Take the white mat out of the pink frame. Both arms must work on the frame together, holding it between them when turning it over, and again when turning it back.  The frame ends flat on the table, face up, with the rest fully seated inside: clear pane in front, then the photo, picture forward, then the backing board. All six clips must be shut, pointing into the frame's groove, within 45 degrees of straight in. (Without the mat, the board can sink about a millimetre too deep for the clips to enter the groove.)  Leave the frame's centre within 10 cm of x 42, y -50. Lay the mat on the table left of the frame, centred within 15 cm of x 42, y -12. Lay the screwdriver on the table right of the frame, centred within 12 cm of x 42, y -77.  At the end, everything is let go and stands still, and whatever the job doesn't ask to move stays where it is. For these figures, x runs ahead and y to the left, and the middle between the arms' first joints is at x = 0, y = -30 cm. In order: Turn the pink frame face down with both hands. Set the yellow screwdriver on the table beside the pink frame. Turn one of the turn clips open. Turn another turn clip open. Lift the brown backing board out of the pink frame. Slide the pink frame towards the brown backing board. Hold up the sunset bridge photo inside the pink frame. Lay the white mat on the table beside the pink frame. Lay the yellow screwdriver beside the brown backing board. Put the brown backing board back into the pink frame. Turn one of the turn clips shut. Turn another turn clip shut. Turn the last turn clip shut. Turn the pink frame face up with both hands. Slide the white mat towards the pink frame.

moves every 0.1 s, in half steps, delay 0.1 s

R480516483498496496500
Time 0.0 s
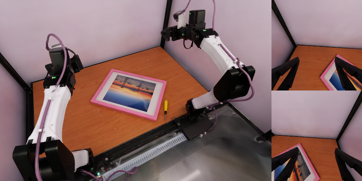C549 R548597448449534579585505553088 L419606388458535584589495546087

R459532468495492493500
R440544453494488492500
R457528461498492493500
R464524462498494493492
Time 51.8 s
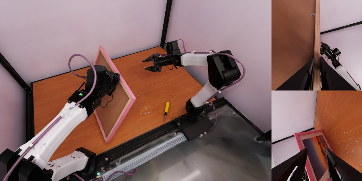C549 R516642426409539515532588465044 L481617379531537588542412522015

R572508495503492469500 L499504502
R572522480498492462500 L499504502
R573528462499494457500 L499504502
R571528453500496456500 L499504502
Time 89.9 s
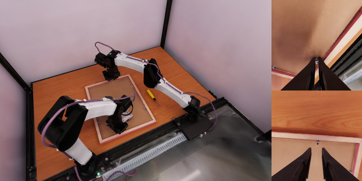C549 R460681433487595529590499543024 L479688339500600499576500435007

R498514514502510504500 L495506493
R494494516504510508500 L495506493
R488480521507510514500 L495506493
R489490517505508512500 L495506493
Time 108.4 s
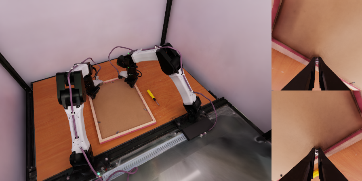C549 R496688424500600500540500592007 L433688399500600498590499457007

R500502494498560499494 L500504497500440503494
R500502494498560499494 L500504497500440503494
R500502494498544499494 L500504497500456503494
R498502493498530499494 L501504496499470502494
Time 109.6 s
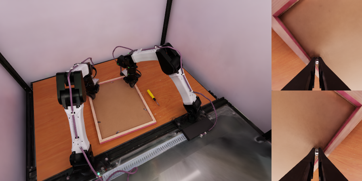C549 R496688424499600500569500573007 L433688399501600498600499491007

R502502491 L501504496499500502506
R502502491 L501504496
R502502491 L497504495
R502502491 L498504496
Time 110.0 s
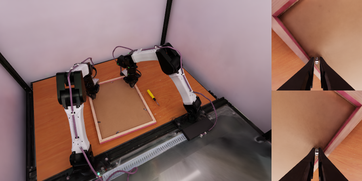C549 R496688424499600500569500573007 L433688399501600498600499491013

R502502491 L500504494
R502502491 L500504494
R502502491 L500476494
R502502491 L500450494
R502502491 L510430472499516502500
R502502491 L520410449502532501500
R502502491 L526416435504546501500
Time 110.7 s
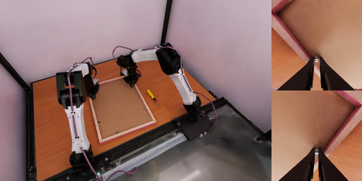C549 R496688424499600500569501573007 L434687397501600496599498490013

R501502493 L530418424506556502500
R502504494 L529430431509560502500
R502504494 L533446445512564502500
R502502494 L536456451514566502506
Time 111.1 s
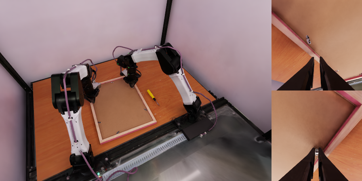C549 R496687424499600500569501572007 L436682383501600491595496470013

R502502494 L533458457518566500506
R502502494 L532458462520566498506
R504504495 L532456465520566498500
R504502495 L532460465520566498500
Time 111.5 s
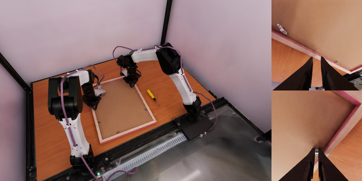C549 R496688424499600500570501572007 L440681372500599490583494445019

R504502495 L535462461520566498500
R504502495 L535466459517566499505
R504502495 L532466462517564499505
R504502495 L525468479517550499500
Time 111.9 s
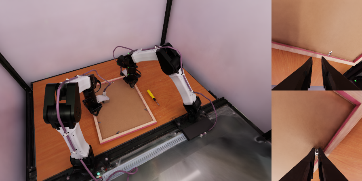C549 R496688424499600500570501572007 L445681362500600491564493424022

R504502495 L520480485517540499500
R504502495 L518486494517532499500
R504504495 L518492491514528499500
R504504495 L518488497516524500500
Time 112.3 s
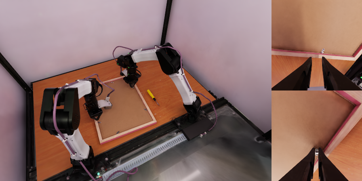C549 R496688424499600500570501571007 L447682356499600491550493414024

R504502495 L516486503517520499500
R504502495 L515484504517518499500
R504504495 L513482506517518499500
R504502495 L515484507517518499500
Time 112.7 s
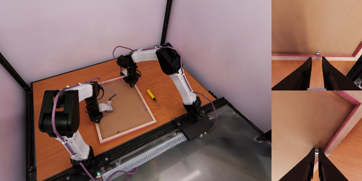C549 R496688424499600500570501571007 L448684353499600491545493411024

R504502495 L516484506517518499500
R504502495 L514480509514514499500
R504502495 L511478515514510499500
R504502495 L509474518514508499500
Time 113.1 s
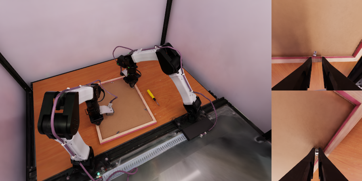C549 R496688424499600500570501571007 L449685351499600492541493409024

R504502495 L509474518514508499500
R504502495 L509474518514508499500
R504502495 L509474518514508499500
R504502495 L507476516514506499500
R504504495 L505484512508504499500
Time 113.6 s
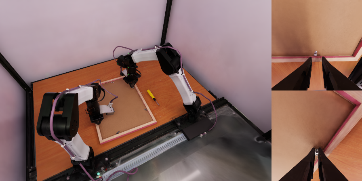C549 R496688424499600500570501571007 L449683352499600495538496408024

R504504495 L504492508
R504502495 L502498504
R504502495 L502500504
R504502495 L500500503
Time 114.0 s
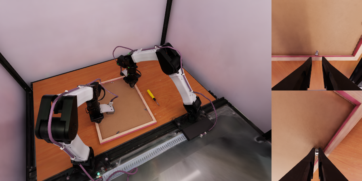C549 R496688424499600500570501571007 L450682353499600498537499407024

R504502495
R504502495
R504502495
R504502495
R504502495
R504502495
R504502495 L503512500500502500500
R504502495 L506520500500504500500
R504502495 L507526498500506500500
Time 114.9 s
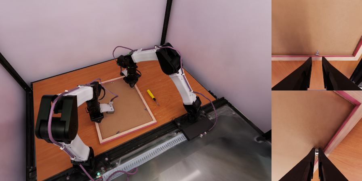C549 R496688424499600500570501571007 L450682354499600498537499407024

R504502495 L507530495498508499500
R504504495 L503526490497506500500
R504502495 L502526488
R504502495 L502528486
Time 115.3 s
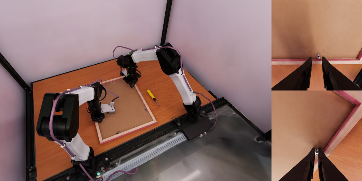C549 R496688424499600500570501571007 L451684355499600500535500406024

R504502495 L500530484
R504502495 L500528484
R504502495 L499522486
R504502495 L500516487
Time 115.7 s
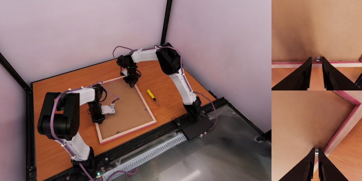C549 R496688424499600500570501571007 L451687355499600499534500406024

R504502495 L499514486
R504502495 L500512484
R504502495 L499512483
R504502495 L500510484
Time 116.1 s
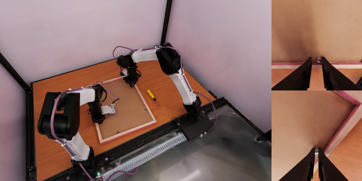C549 R496688424499600500570501571007 L451687355499600500534500406024

R504502495 L499506492
R504502495 L499506492
R504502495 L499506492
R504502495 L499504492497500500476
R504502495 L499506492497500500476
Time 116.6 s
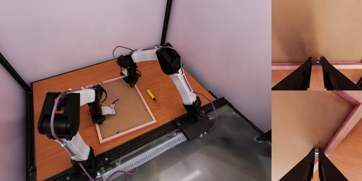C549 R496688424499600500570501571007 L451688354499600499534500406018

R504502495 L499506492497500500488
R504502495 L498504496499500502494
R504502495 L498506496499500502494
R504502495 L498506496499498502494
R504502495 L497506495499484502494
R503502497 L498504493499468502494
R503502497 L498506493499454502494
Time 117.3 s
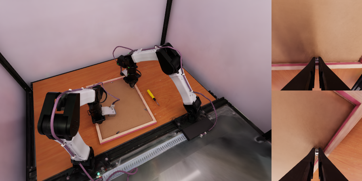C549 R496688424499600500570501571007 L451688353499600498535499406007

R503502497 L498504493499446502494
R503502497 L498504493499442502494
R503502497 L498504493499440502494
R503502497 L498506493499438502494
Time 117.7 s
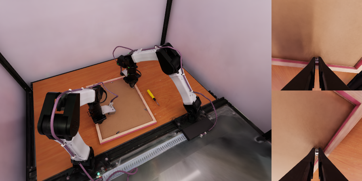C549 R496688424499600500570501571007 L451688353500600499554499416007

R503502497 L498506493499438502494
R503502497 L498506493499438502494
R503502497 L498504493499438502494
R503502497 L499504492497438500494
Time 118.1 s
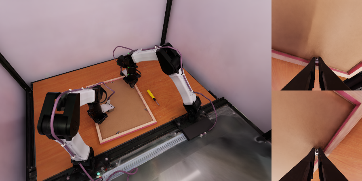C549 R496688424499600500570501571007 L451688353500600499573499432007

R503502497 L498504493499438502494
R503502497 L499506492497438500494
R503502497 L499506492497438500494
R503502497 L499506492497438500494
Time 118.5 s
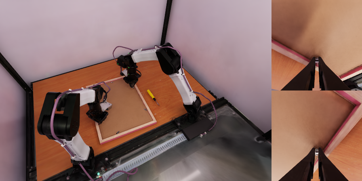C549 R496688424499600500570501571007 L451688354500600499588500453007

R503502497 L499504492497436500494
R503502497 L499504492499436502494
R503502497 L499504492499436502494
R503502497 L499506492497438500494
